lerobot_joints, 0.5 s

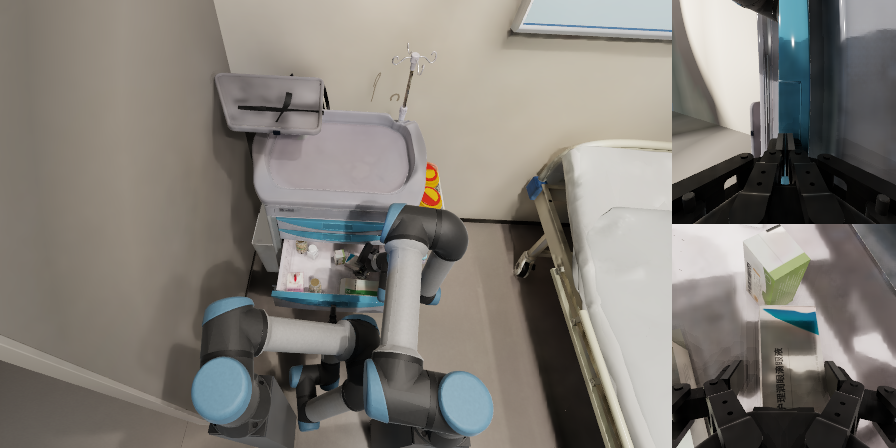R joints -187 -5 96 -201 -62 290, 609 -78 -353, 35 42 -83, 89 -42 17, 70. L joints -260 36 83 -194 36 -17, 378 28 -304, 82 0 58, 58 0 -82, 1. Camera -119 31 1008, 57 0 -82, 4 -100 3
{"right_j1.pos": -187.3, "right_j2.pos": -4.9, "right_j3.pos": 96.4, "right_j4.pos": -200.9, "right_j5.pos": -62.2, "right_j6.pos": 290.0, "right_grip.pos": 83, "left_j1.pos": -259.7, "left_j2.pos": 36.4, "left_j3.pos": 82.6, "left_j4.pos": -194.5, "left_j5.pos": 36.4, "left_j6.pos": -17.5, "left_grip.pos": 2}

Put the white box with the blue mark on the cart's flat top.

{"right_j1.pos": -187.4, "right_j2.pos": -6.3, "right_j3.pos": 97.2, "right_j4.pos": -198.1, "right_j5.pos": -62.0, "right_j6.pos": 289.9, "right_grip.pos": 83, "left_j1.pos": -259.7, "left_j2.pos": 36.4, "left_j3.pos": 82.6, "left_j4.pos": -194.5, "left_j5.pos": 36.4, "left_j6.pos": -17.5, "left_grip.pos": 0}
